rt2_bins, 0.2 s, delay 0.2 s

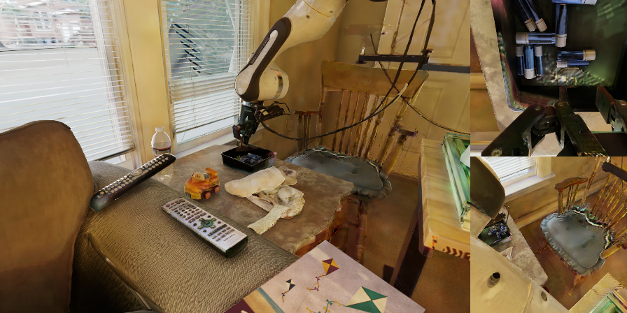R 719 -46 90, 21 -3 -98, 16 99 0, 36. Camera 218 799 460, 49 -77 -40, -84 -54 1

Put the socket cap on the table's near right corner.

0 133 127 111 128 128 128 151
